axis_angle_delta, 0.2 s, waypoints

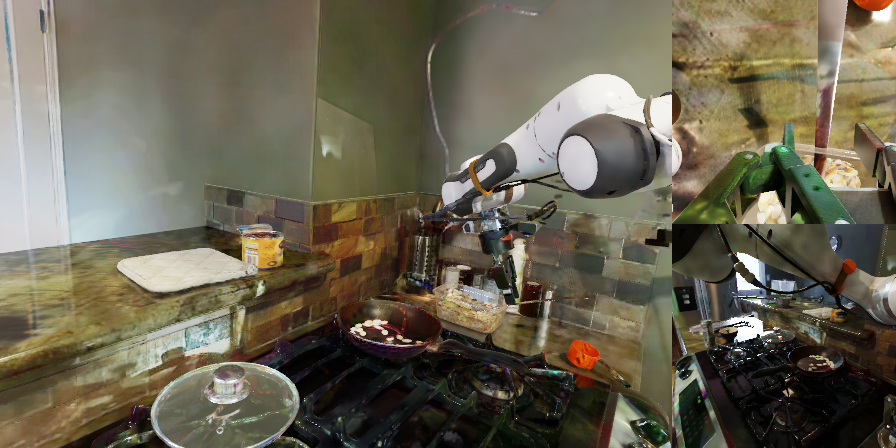R 453 -505 86, -37 -3 -93, -12 99 2, 48. Camera 211 488 413, 62 -77 -18, -77 -63 6

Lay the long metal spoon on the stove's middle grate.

position: -1.3 0.1 -1.7; rotation: -0.89 0.19 0.41 1.1
